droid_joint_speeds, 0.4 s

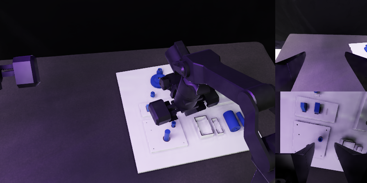R joints 14 98 71 -55 -1 -3, 326 -165 72, 13 5 -99, 29 -96 -1, 44. L joints 1 69 74 -44 -1 -1, 348 254 286, 78 2 -62, 3 -100 0, 86. Camera -106 -10 735, 63 -5 -78, -10 -100 -1

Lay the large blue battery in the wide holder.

[-0.69, 0.05, 0.03, -0.07, -0.01, -0.42, 0.48, 0.00, 0.00, 0.00, 0.00, 0.00, 0.00, 0.00]
